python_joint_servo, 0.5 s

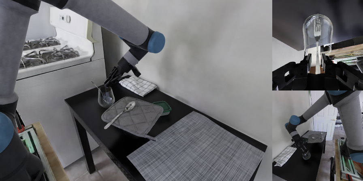R joints -182 -62 92 -76 -74 16, 455 187 142, -65 30 -69, -42 -91 0, 24. Camera 114 -427 527, 56 64 -53, 76 -65 1
arm.servo_j([-3.177, -1.083, 1.608, -1.333, -1.287, 0.287])
arm.gripper.move(0.024)

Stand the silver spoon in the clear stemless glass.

arm.servo_j([-3.259, -1.190, 1.711, -1.432, -1.275, 0.163])
